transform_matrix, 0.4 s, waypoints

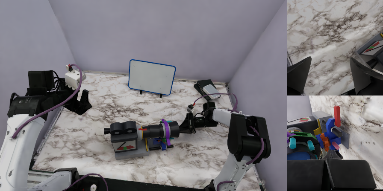R 303 -167 79, 5 90 -43, 3 -43 -90, 0. L 288 290 286, 73 -33 -60, -42 -91 -1, 81. Camera -77 5 810, 63 4 -78, 9 -100 3
right matrix: 0.998 0.033 0.050 0.303 -0.031 -0.429 0.903 -0.167 0.051 -0.903 -0.428 0.079; gripper: 0.000
left matrix: 0.537 -0.419 0.733 0.288 -0.258 -0.908 -0.330 0.290 0.803 -0.012 -0.596 0.286; gripper: 0.081

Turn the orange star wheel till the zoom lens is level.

right matrix: 0.999 -0.023 0.025 0.300 -0.032 -0.337 0.941 -0.144 -0.013 -0.941 -0.338 0.079
left matrix: 0.537 -0.419 0.732 0.288 -0.257 -0.908 -0.331 0.290 0.804 -0.011 -0.595 0.286
